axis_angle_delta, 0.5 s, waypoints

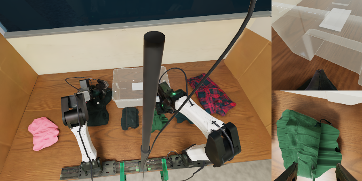R 266 -137 146, 24 10 -97, 12 -99 -7, 45. L 497 183 78, 47 -78 -42, -88 -47 -10, 0. Camera -110 26 925, 56 -3 -82, -8 -100 -3

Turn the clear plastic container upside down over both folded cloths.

right position: 7.1 -9.7 -0.3; rotation: 0.51 -0.31 0.80 36.5; gripper: 2.3
left position: 0.0 0.0 0.0; rotation: -0.95 0.30 -0.03 0.1
